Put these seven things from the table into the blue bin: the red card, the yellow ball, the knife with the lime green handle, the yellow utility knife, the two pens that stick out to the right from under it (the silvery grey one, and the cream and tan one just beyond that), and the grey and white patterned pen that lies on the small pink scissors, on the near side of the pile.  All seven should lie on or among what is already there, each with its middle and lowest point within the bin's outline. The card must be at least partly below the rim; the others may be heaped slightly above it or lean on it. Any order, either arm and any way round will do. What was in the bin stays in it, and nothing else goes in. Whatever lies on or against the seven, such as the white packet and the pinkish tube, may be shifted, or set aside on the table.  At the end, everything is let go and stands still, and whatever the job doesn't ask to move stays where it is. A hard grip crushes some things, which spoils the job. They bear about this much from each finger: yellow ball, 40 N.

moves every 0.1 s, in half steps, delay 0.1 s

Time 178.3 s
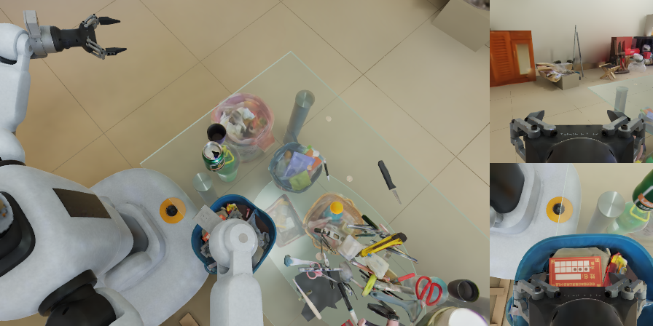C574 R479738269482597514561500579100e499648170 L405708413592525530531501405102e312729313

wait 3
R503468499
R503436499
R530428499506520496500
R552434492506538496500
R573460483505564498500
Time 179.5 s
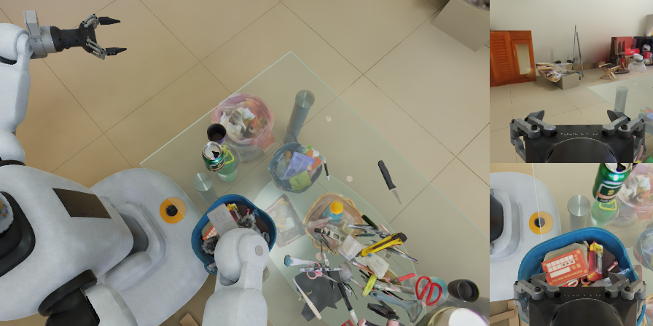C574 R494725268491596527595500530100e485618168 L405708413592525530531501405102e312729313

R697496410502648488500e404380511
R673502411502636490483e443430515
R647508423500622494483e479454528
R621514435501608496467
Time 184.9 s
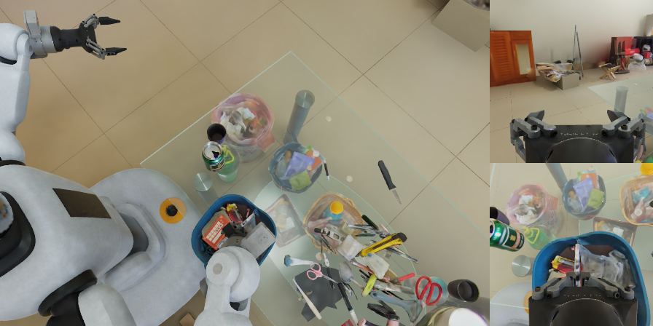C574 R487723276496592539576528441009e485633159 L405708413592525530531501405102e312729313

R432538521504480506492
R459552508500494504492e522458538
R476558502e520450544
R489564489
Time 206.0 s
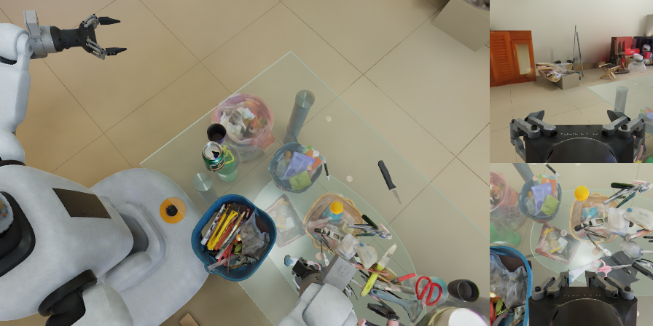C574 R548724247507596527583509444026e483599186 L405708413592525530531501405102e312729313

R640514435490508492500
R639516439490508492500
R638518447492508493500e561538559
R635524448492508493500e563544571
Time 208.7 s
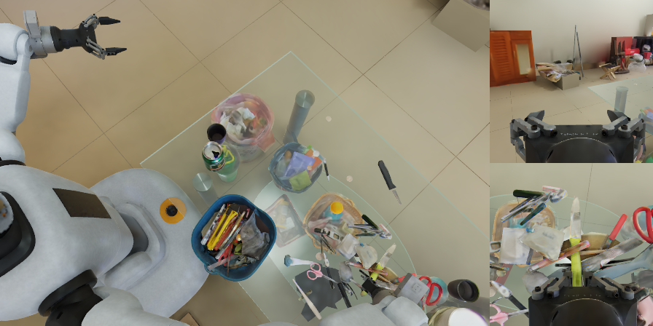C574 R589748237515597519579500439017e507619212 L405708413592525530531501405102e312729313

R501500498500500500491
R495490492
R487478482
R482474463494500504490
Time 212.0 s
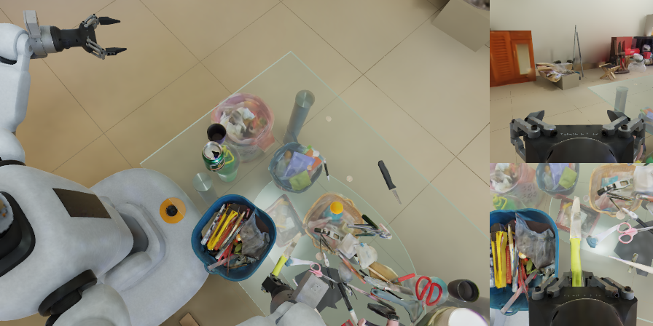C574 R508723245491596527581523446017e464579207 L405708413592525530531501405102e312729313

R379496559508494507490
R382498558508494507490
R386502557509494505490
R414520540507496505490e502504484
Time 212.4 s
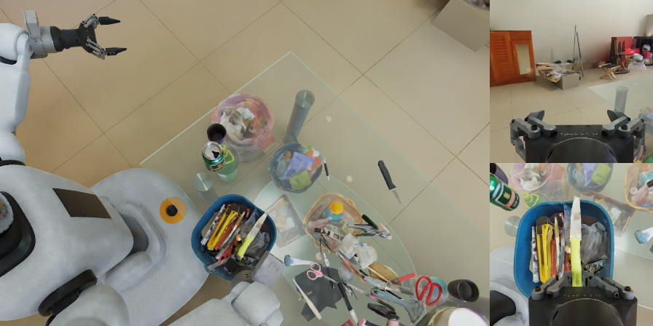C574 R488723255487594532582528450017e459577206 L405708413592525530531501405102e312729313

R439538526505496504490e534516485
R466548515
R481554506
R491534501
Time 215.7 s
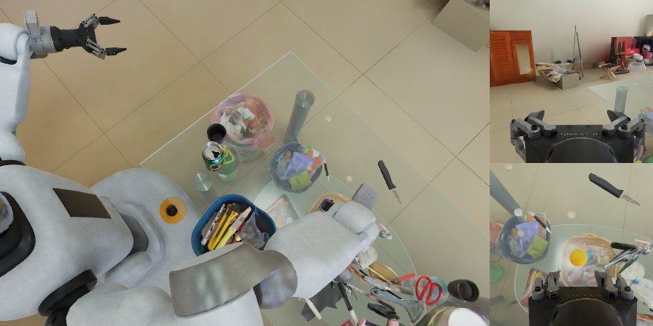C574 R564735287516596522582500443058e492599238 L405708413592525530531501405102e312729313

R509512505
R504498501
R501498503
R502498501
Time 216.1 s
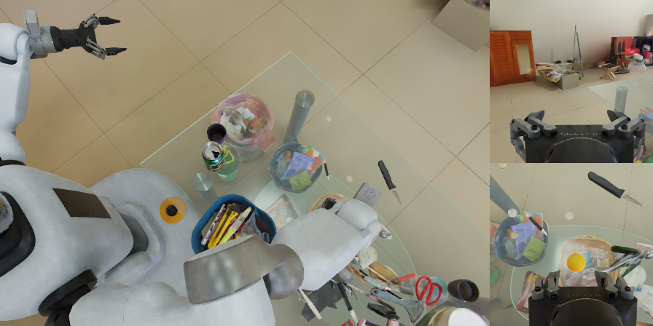C574 R565737287516596522582500443058e495603240 L405708413592525530531501405102e312729313

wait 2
R506520507
R510542512
R507552511
R505546508
R505540508
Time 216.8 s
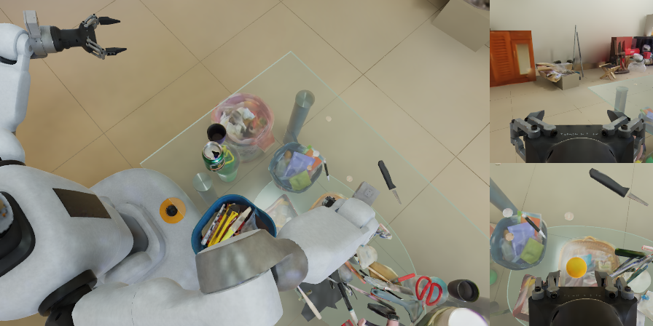C574 R567745290516596523582500443058e498608242 L405708413592525530531501405102e312729313

R505540508
R502526505
R500510500
R502500501498500499475
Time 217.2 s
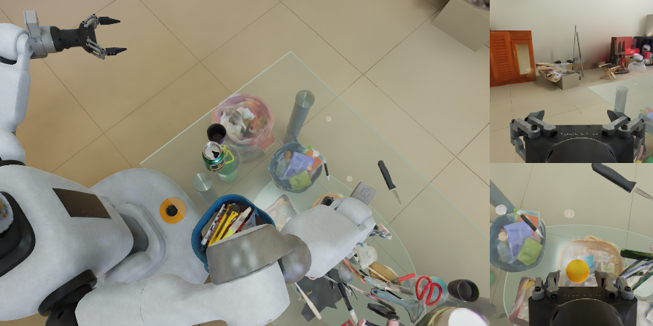C574 R567750290516596522582500443055e500612244 L405708413592525530531501405102e312729313

R502500501498500499475
R502500501500500500482
R500502500500500500495
hold
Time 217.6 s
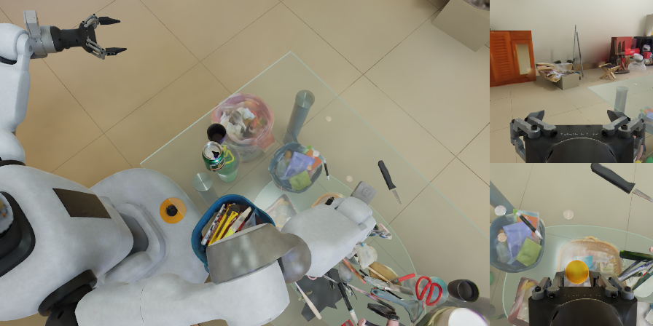C574 R568749291516596522582499443038e499610244 L405708413592525530531501405102e312729313

hold
R498502499500500500506
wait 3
R498466499
R496434499
R483406489
R462400477500500500500
R423420456498500506500
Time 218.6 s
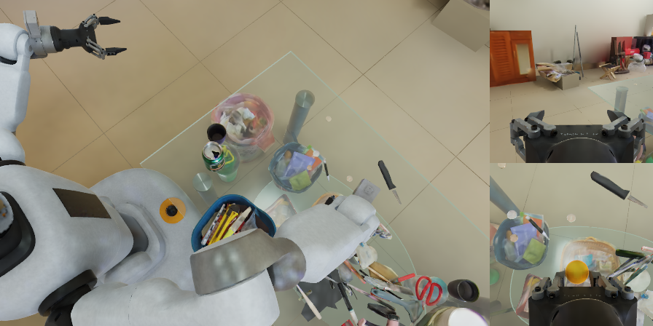C574 R563735288515597522582500443038e493601239 L405708413592525530531501405102e312729313

R400438443498500506500
R382452432497500507500
R381456431497500507500e428434430
R382464432497500507500e428444430
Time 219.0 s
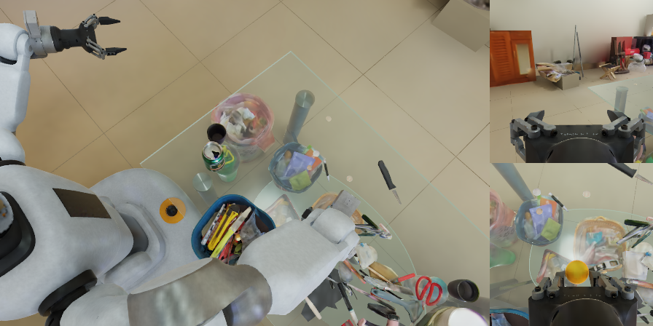C574 R538725274509598519582504443038e478586227 L405708413592525530531501405102e312729313

R382472434499500508500
R382480432499500508500
R382486432500500506500
R382492432500500506500
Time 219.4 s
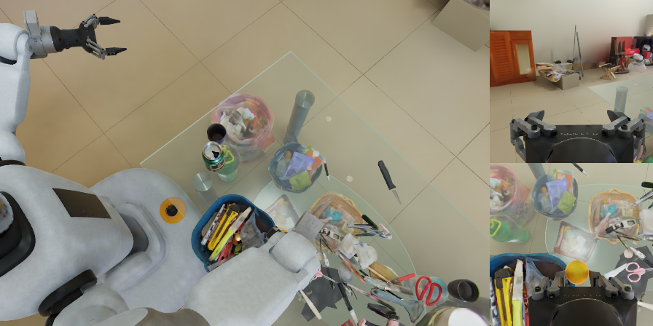C574 R517722262504598518582507443038e466578217 L405708413592525530531501405102e312729313

R381492431498500506500
R404508444498500506500
R426522459
R458542476
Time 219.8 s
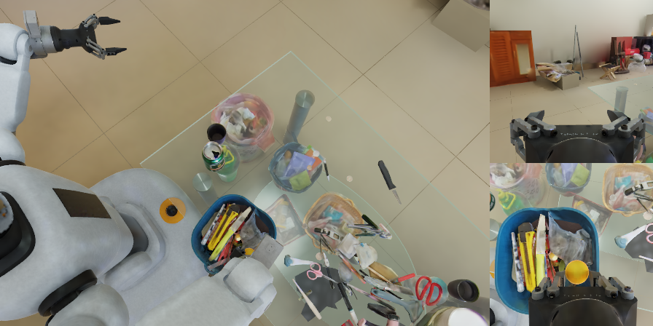C574 R497724251501599517582509444038e458575209 L405708413592525530531501405102e312729313

R477554487
R489560494
R491560495
R494536498
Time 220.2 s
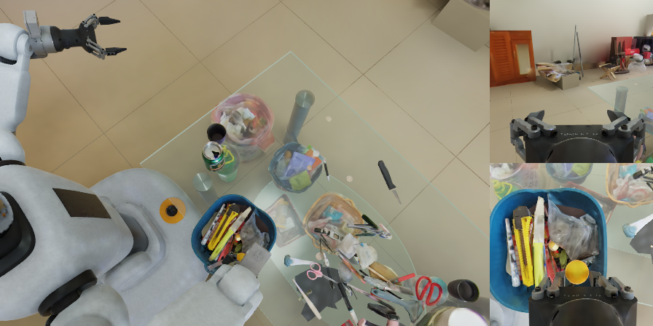C574 R495736249501599517582509443038e465578210 L405708413592525530531501405102e312729313

R494514498e518510492
R501500503500500500514e504504489
R501498503500500500513
R503498503500500500509
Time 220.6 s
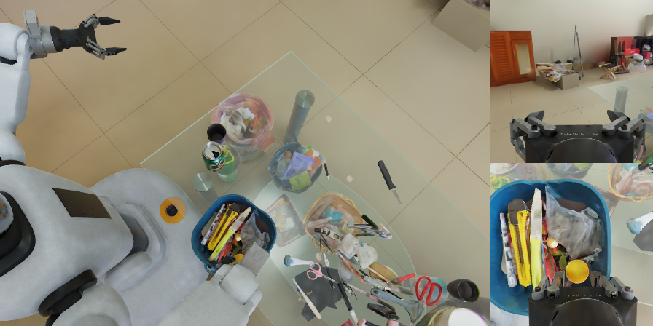C574 R494737250500599517582510444048e468580210 L405708413592525530531501405102e312729313

R504498500
R505498498
R505498498
R505500498
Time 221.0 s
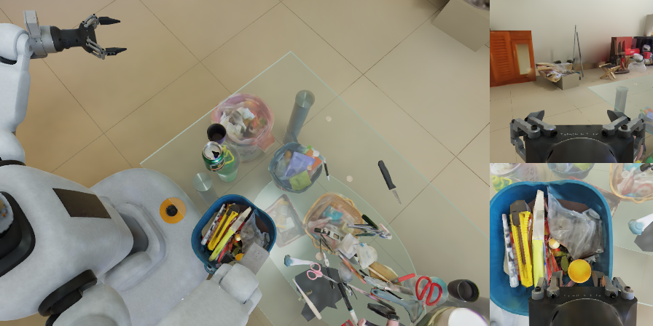C574 R494737250499599517582510443049e466579209 L405708413592525530531501405102e312729313

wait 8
R503472497
R503446497
R515424493503500499507
R526414487503500499507
R550422470503502497520
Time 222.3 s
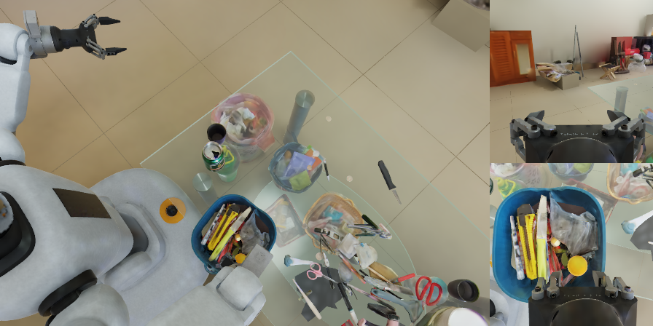C574 R496724247498599516582511444055e456576205 L405708413592525530531501405102e312729313

R564434456501500496517
R557450457503502499520e474492505
R546462468503504499512e483490523
R526482478498502499507
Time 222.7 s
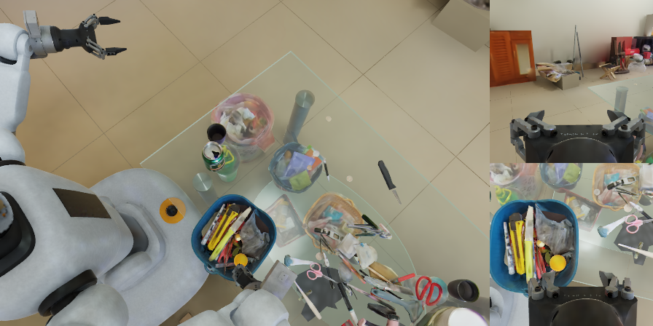C574 R507713239500599517582510444078e448574202 L405708413592525530531501405102e312729313

R507494494
R495500502
R495500502
R495500502
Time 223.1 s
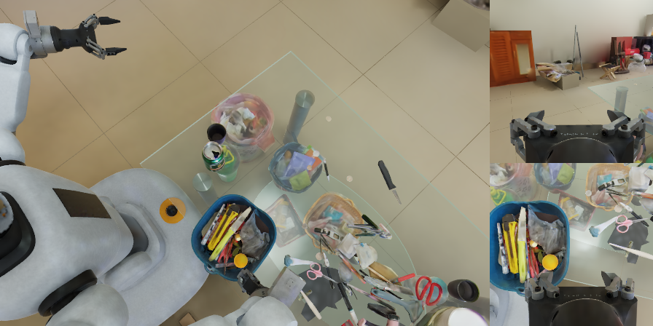C574 R508712238500599517582509443080e448573204 L405708413592525530531501405102e312729313

R495502502
R497502503
hold
hold
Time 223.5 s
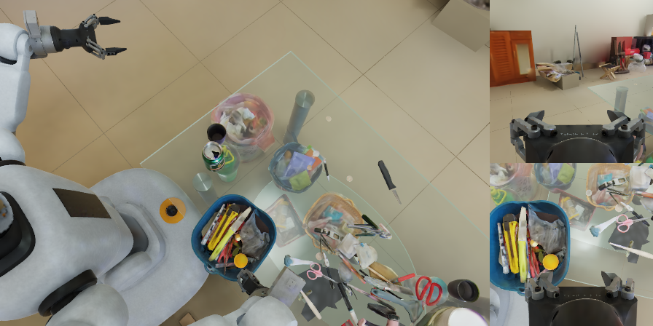C574 R508712238500599517582510443080e448573204 L405708413592525530531501405102e312729313

hold
hold
hold
hold
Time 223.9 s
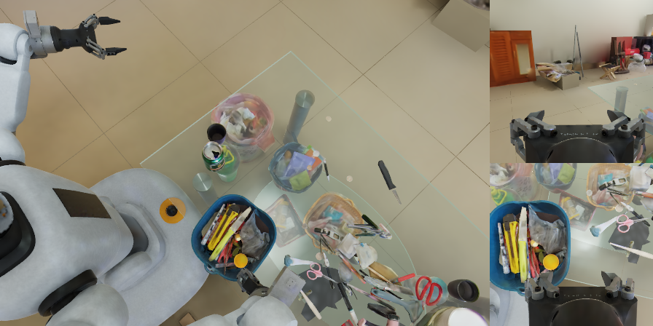C574 R508712238500599517582510443080e448573204 L405708413592525530531501405102e312729313

hold
hold
hold
hold
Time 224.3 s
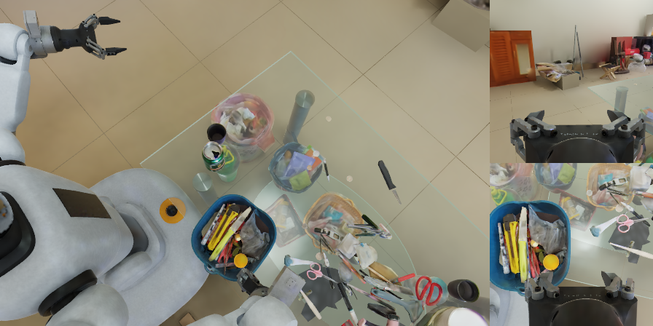C574 R508712238500599517582510443080e448573204 L405708413592525530531501405102e312729313

done
